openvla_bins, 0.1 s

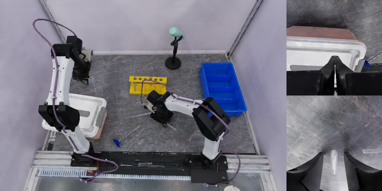R 129 158 1004, -1 47 88, 60 -70 38, 37. L -286 -67 881, 6 27 96, 99 7 -8, 0. Camera 967, -4 -50 -87

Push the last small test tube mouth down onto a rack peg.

127 127 126 128 128 128 112 128 128 128 128 128 128 0
